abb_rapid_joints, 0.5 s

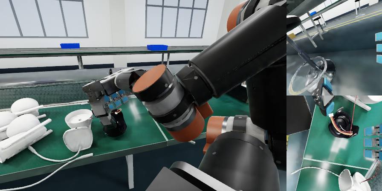R joints 70 98 128 108 81 -62 -73, 422 -288 76, -25 -15 -96, -59 81 3, 103, tips -101 -45 146, -140 -168 143, -111 -185 140, -82 -202 138. L joints -79 -76 -125 85 -69 -107 -2, 458 447 -450, 87 31 -38, 31 -95 -7, 144, tips -105 36 147, -156 204 127, -127 221 126, -95 235 127. Torso joints 210. Base. Head -51 25. Camera 100 -37 335, 57 -71 -41, -78 -63 1
T_ROB_R: MoveAbsJ [70.3,97.8,128.0,108.2,80.7,-61.7,-72.6], vmax, fine, tool0;
T_ROB_R: g_MoveTo 103.4;
T_ROB_R: Set_thumb [-100.6,-44.9,146.3];
T_ROB_R: Set_index [-139.6,-168.4,142.6];
T_ROB_R: Set_middle [-110.5,-184.6,140.3];
T_ROB_R: Set_ring [-82.3,-201.8,137.7];
T_ROB_L: MoveAbsJ [-79.0,-75.8,-125.3,84.8,-69.3,-106.5,-2.0], vmax, fine, tool0;
T_ROB_L: g_MoveTo 144.1;
T_ROB_L: Set_thumb [-104.6,35.5,147.1];
T_ROB_L: Set_index [-156.5,204.1,127.5];
T_ROB_L: Set_middle [-126.6,221.1,126.4];
T_ROB_L: Set_ring [-94.7,234.7,126.8];
Set_torso [210.1];
Set_base [0.0,0.0,0.0];
Set_head [-50.9,25.2];

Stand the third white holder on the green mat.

T_ROB_R: MoveAbsJ [70.7,95.8,131.0,103.6,83.7,-64.1,-80.1], vmax, fine, tool0;
T_ROB_R: g_MoveTo 118.7;
T_ROB_R: Set_thumb [-101.0,-41.6,147.4];
T_ROB_R: Set_index [-146.8,-178.1,139.5];
T_ROB_R: Set_middle [-117.5,-194.7,137.5];
T_ROB_R: Set_ring [-88.9,-212.1,135.0];
T_ROB_L: g_MoveTo 143.7;
T_ROB_L: Set_index [-157.0,204.9,126.9];
T_ROB_L: Set_middle [-126.8,221.4,126.2];
Set_head [-50.8,25.1];
